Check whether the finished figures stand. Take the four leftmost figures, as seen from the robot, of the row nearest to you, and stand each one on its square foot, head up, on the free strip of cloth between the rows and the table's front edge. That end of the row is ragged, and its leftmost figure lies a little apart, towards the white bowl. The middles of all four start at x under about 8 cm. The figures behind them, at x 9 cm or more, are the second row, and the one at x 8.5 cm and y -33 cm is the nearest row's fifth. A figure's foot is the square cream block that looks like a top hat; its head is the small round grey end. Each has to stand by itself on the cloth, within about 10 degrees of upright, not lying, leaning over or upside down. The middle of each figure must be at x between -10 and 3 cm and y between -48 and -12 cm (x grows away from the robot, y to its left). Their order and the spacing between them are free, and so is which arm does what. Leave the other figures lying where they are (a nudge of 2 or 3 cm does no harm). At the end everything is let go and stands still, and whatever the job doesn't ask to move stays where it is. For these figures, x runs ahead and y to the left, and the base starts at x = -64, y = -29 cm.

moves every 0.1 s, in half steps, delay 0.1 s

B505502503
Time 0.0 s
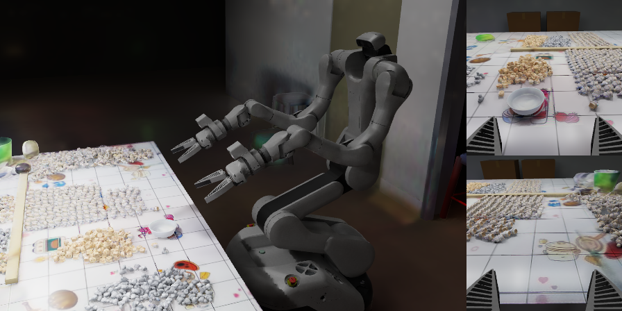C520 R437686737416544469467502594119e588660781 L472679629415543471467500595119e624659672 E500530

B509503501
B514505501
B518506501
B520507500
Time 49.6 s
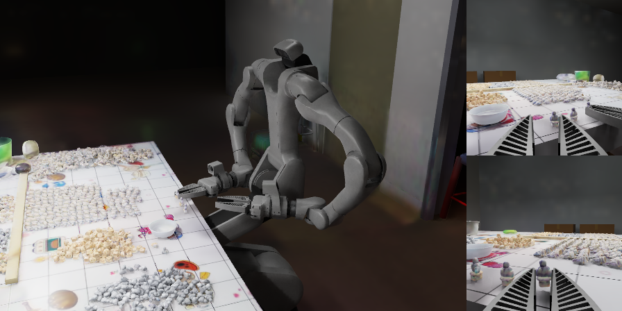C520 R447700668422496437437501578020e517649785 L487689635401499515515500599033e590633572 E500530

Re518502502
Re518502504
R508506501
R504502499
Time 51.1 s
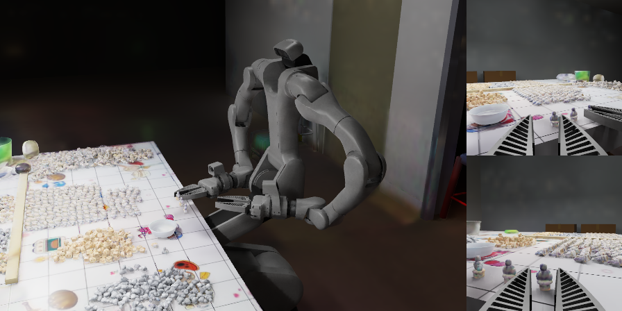C520 R448700668423496436436501577032e518649786 L487689635401499515515500599033e590633572 E500530

R501452504514494496500
R490450499526486492500e483412568
R455460485534482493500e466408558
R441486476539482490500
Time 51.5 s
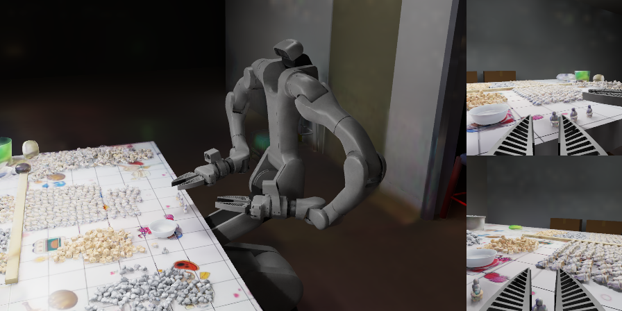C520 R445690667427506432432495573032e514637795 L487689635401499515515500599033e590633572 E500530

R412486466537482491500
R399480462534482494500
R396482463534482494500
R400484464534482494500
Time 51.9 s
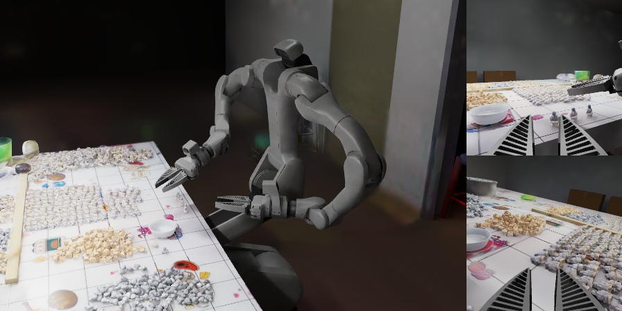C520 R429690661437531428422485561032e502626798 L487689635401499515515500599033e590633572 E500530

R411484470534482494500
R419486472535482495500
R431488481535482495500e426520443
R438486483536482493500e422522431
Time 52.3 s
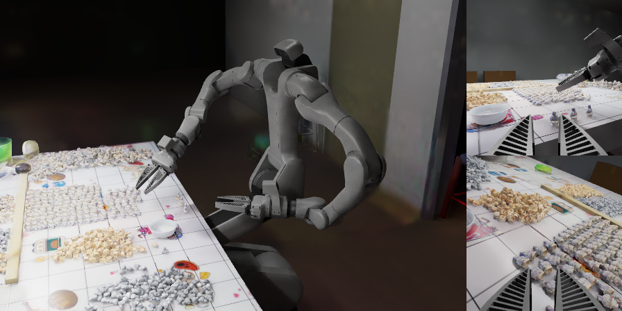C520 R411688656450554432413475543032e486625789 L487689635401499515515500599033e590633572 E500530

R461502491538482488500
R461490491537480489500
R465484497539480492500
R472486503541480491500
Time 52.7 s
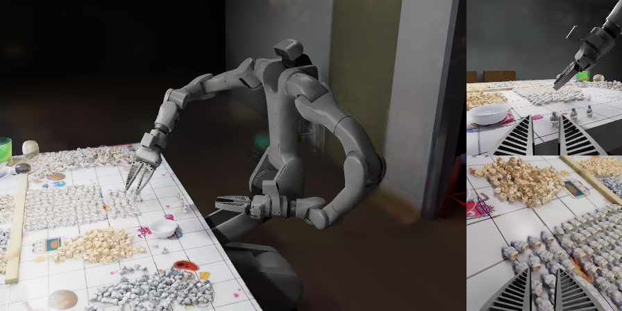C520 R406690656464573442407475526032e472625776 L487689635401499515515500599033e590633572 E500530

R477484505541480493500
R477480505538480494500
R485480508539480492500
R487480513539480492500
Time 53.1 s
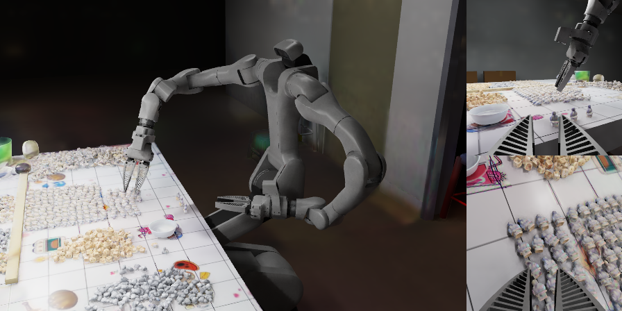C520 R405692660479590462402479504032e457615759 L487689635401499515515500599033e590633572 E500530

R492480516540478494500
R500482519540478494500
R508484520541476493500
R513490523543476491500e486420404
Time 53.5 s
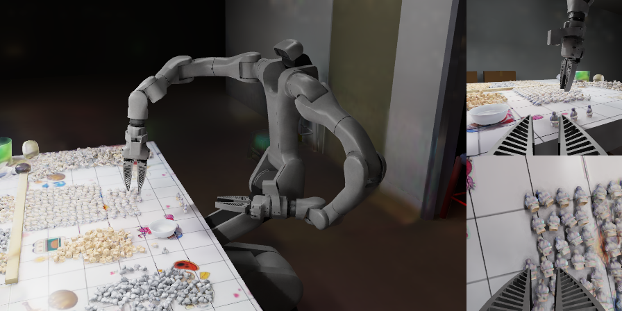C520 R408693667492599489402490484032e449600743 L487689635401499515515500599033e590633572 E500530

R510490514534480494500e493434420
R504484501522484499500
R502492501511492499500
R497496501
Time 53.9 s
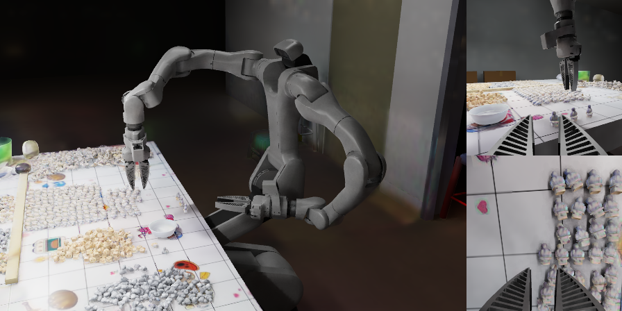C520 R411692670497600509404500471032e447590730 L487689635401499515515500599033e590633572 E500530

R495498503
R494498504
R494498504
R494498504
hold
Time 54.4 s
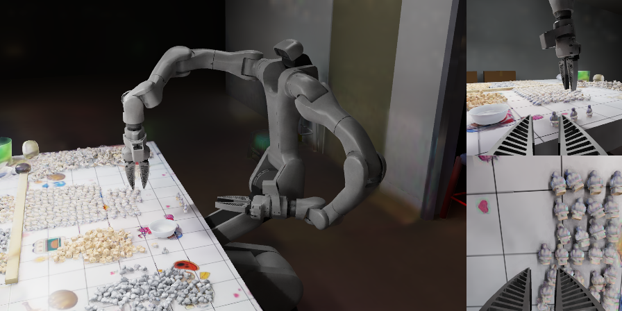C520 R411692670497599510404500471032e447590729 L487689635401499515515500599033e590633572 E500530

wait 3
R510508484500502500495
R520514467500504500495
R526520460500506500500
R527522463
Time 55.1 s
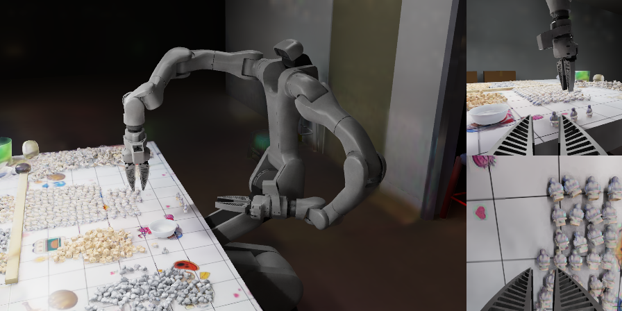C520 R411693667496599510404499472027e448590725 L487689635401499515515500599033e590633572 E500530

R524522472e506498470
R520522477499504497500e505494474
R505516485
R503518492
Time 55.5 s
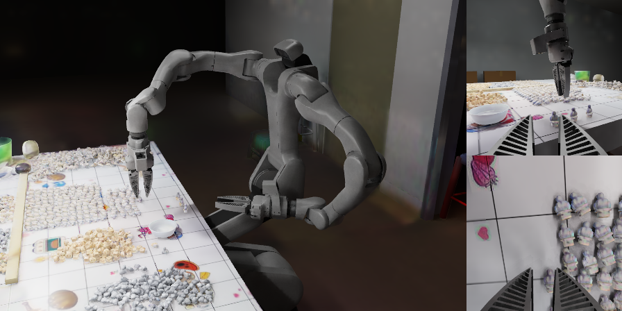C520 R415697662496599510403499475027e449592720 L487689635401499515515500599033e590633572 E500530

R506524500
R506524500
R506520500
R506518500
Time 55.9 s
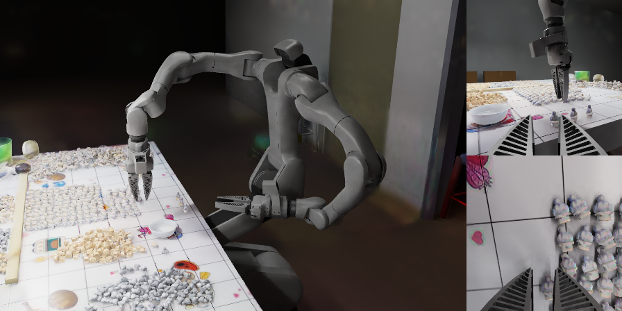C520 R415700661496599510403499475027e449593719 L487689635401499515515500599033e590633572 E500530

R504514501e501496498
R504512501e501492498
R497500497
R494500498
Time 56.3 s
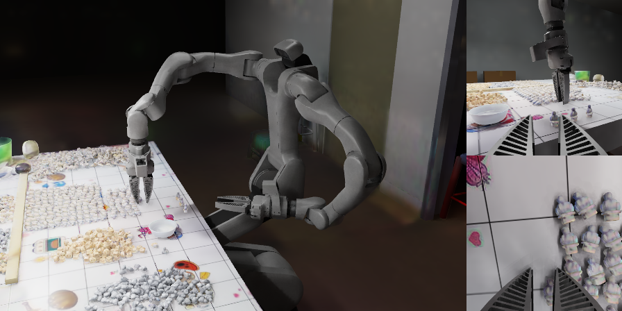C520 R415703662497599510403500475027e449593718 L487689635401499515515500599033e590633572 E500530

R496500501
R497500503
R496500507
R493500508
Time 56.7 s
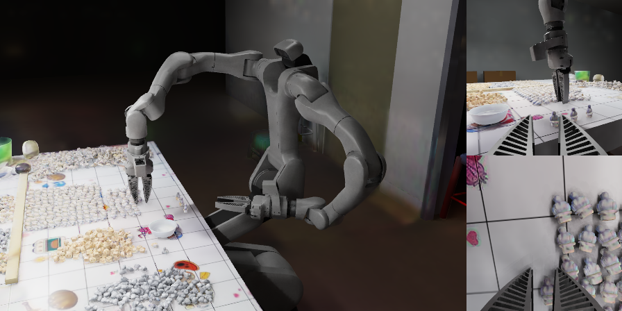C520 R414703662497599510403500475027e449593718 L487689635401499515515500599033e590633572 E500530

R492500510
R492500510
R492500510
R494500511
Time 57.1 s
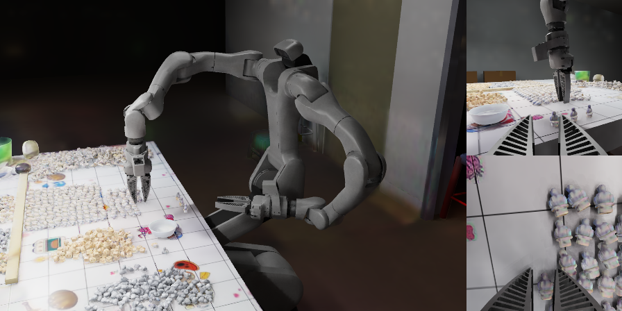C520 R413703664497599510403500475027e449593720 L487689635401499515515500599033e590633572 E500530

R496500513
R495500515
R493502515
R493504515
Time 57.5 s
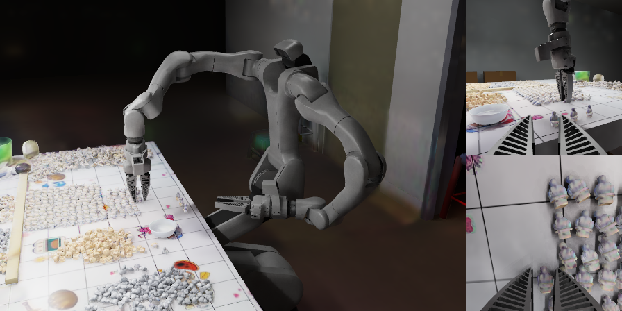C520 R412703666497599510403500475027e448593722 L487689635401499515515500599033e590633572 E500530

R497502509e497490508
Re499490502
R501498496
R501500496
